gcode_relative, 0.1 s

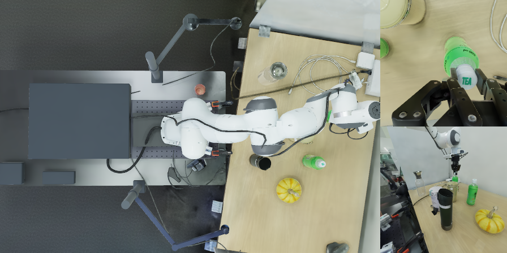R 701 61 208, 0 -2 -100, 35 94 -2, 32. Camera -67 -12 2013, 3 1 -100, 100 0 3

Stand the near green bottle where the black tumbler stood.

G91 G1 X-0.6 Y0.0 Z-0.1 A0.0 B0.2 C0.0 S0.4
